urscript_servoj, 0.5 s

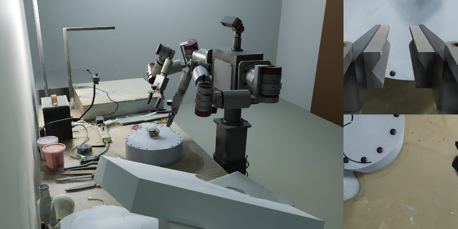R joints 159 -56 -107 -125 71 138 58, 353 -299 199, 44 12 -89, 28 -96 0, 82. L joints -2 84 -12 -96 -76 86 -71, 357 45 213, 22 -28 -94, -58 -80 10, 16. Camera 943 1676 895, -32 -88 -34, -94 34 0
servoj([2.7667, -0.9845, -1.8662, -2.1825, 1.2401, 2.4000, 1.0095]) # right
rq_move(1) # right
servoj([-0.0376, 1.4653, -0.2123, -1.6784, -1.3207, 1.4965, -1.2412]) # left
rq_move(204) # left

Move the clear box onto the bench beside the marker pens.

servoj([2.8771, -1.3993, -2.2100, -1.9814, 0.7187, 2.2900, 1.3198]) # right
servoj([-0.0076, 1.2848, -0.2791, -1.9732, -1.3469, 1.5805, -1.3402]) # left
rq_move(203) # left
